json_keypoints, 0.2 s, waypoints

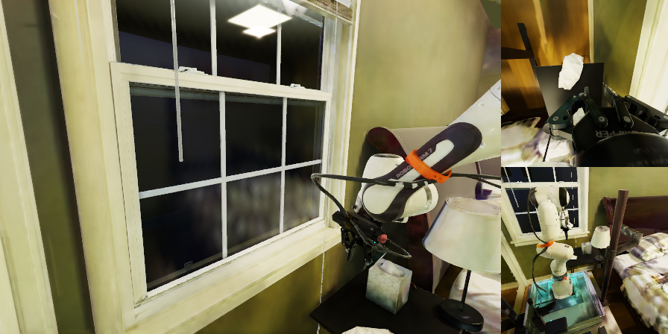R 509 -144 252, 16 -2 -99, 98 -8 16, 38. Camera 218 551 684, 74 -65 -20, -66 -75 1
{"arm": {"points": [490.5, -141.6, 370.7, 480.7, -141.3, 247.6, 538.0, -146.1, 256.8]}}

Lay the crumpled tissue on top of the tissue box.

{"arm": {"points": [490.8, -149.9, 330.0, 475.6, -147.8, 207.5, 532.6, -158.7, 214.2]}}
